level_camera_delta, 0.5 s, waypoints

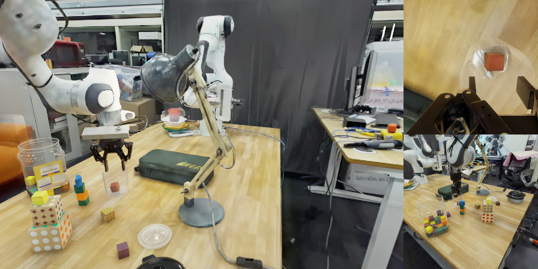R -305 380 770, 2 100 2, -99 2 -15, 53. Camera 479, 0 31 95, 100 -2 0

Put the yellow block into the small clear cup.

R466431411497501502499
